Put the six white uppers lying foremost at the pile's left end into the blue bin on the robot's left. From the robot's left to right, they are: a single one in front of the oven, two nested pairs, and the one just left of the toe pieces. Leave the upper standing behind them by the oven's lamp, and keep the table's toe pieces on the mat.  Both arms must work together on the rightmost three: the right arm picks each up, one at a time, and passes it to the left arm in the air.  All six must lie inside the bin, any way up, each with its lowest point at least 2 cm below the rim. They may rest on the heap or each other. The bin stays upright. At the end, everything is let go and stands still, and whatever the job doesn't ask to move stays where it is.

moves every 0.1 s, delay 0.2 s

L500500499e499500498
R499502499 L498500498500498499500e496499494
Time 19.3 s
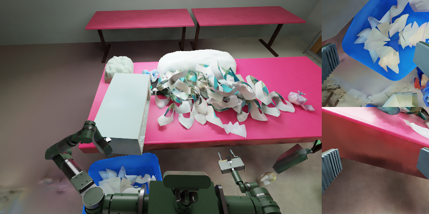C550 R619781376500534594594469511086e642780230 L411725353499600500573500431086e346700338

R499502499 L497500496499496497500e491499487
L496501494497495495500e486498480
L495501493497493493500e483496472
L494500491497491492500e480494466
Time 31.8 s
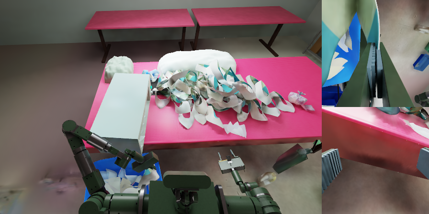C550 R619781376500534594594469511086e642780230 L485765336545589497584458535002e379664358

hold
hold
hold
L499502501501501501498e500502501
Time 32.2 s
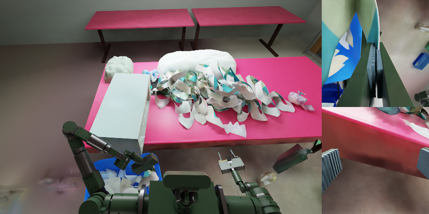C550 R619781376500534594594469511086e642780230 L485765336545589497584458535002e378667358

L495508503502501502498e497511502
L489516507503501502498e491522502
L483524510505502503498e486533501
L478530512507502505498e483543500
L473536512507501506498e481551497
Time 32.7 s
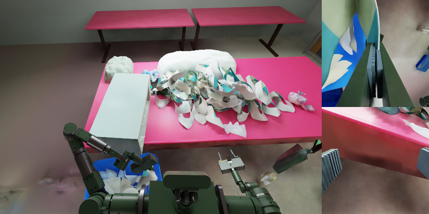C550 R619781376500534594594469511086e642780230 L481771340542591502586459530002e375676359

L468541512508501508498e479556492
L463543510509501509498e478558487
L459543507509500510498e477558480
L453543503508498512498e477557474
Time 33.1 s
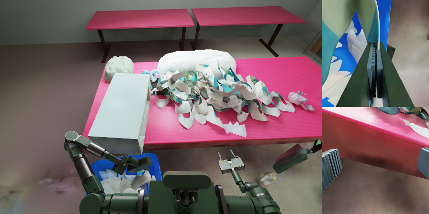C550 R619781376500534594594469511086e642780230 L465790347530594516592467522002e365700354

L449541498508498513498e477554468
L447537494508498514498e478548464
L447531490507497514498e481541463
L448525486506497514498e482534462
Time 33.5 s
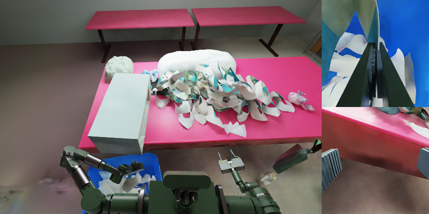C550 R619781376500534594594469511086e642780230 L446805347513595528596481521002e356719343

L450519483505498514498e484528463
L456513483504498513498e487521467
L465509484503498510498e490515473
L474505487502499508498e492509480
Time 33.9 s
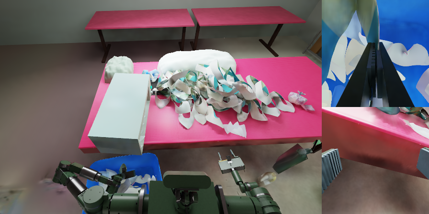C550 R619781376500534594594469511086e642780230 L423813341491592537597500524002e349732328

L485503492501500505498e496505488
L495501497e498501495
hold
hold
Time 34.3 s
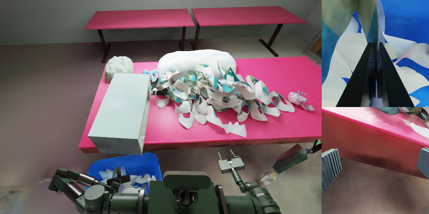C550 R619781376500534594594469511086e642780230 L417814339485591538597505524002e347735323

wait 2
L498504500e499502497
L493514498502499502498e499509489
L487526494505498504498e500519480
L481534486507499506498e499523471
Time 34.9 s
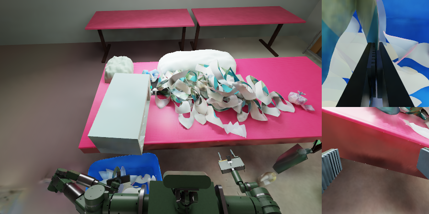C550 R619781376500534594594469511086e642780230 L415818339483590541596507525002e346739318

L479536478507501507498e498523465
L480534471506503506498e498521462
L483528469506504506498e498516464
L488520471505504505498e499513471
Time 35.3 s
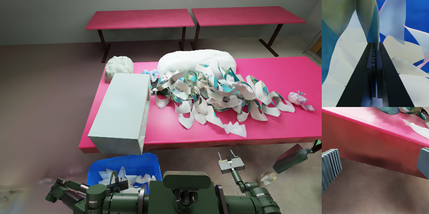C550 R619781376500534594594469511086e642780230 L407831332477583550596512525002e346746308

L494511480502503502498e499506482
L497504491e499501493
L499501498
hold
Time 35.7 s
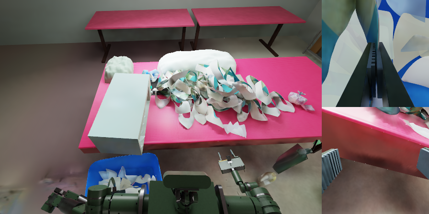C550 R619781376500534594594469511086e642780230 L404837323475580554597515521002e345750298

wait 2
L500506500
L500512500
L500509500
L500506500
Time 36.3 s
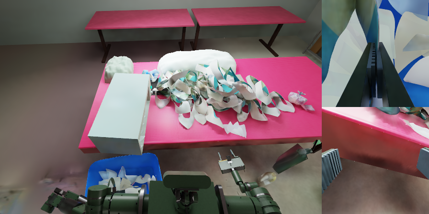C550 R619781376500534594594469511086e642780230 L403839323475580555596515522002e346750298

L500507500
L501504500500500500538
L501501500500500500538
L500500500500500500524
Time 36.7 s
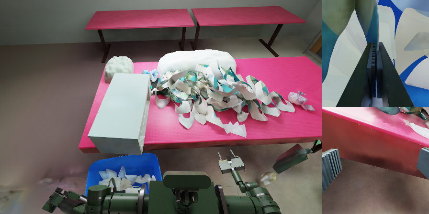C550 R619781376500534594594469511086e642780230 L404842323475580555596515521016e346751299

hold
hold
hold
hold
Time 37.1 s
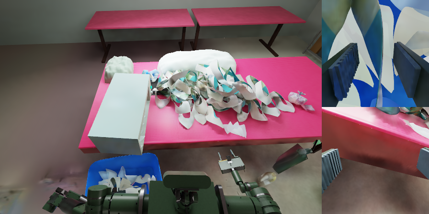C550 R619781376500534594594469511086e642780230 L404842323475580555597515521039e346752299

L502488495
L504476491
L504471489
L505468488
